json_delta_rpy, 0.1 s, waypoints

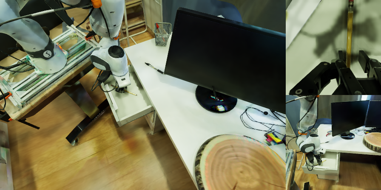R 200 -284 -126, 0 0 -100, 95 30 0, 32. Camera -67 -695 733, 33 31 -89, 67 -74 -1

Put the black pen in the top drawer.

{"arm": {"position": {"x": -0.3, "y": 0.9, "z": 2.7}, "rotation": {"roll": 0.1, "pitch": 0.0, "yaw": -0.5}, "grip": 0.36}}
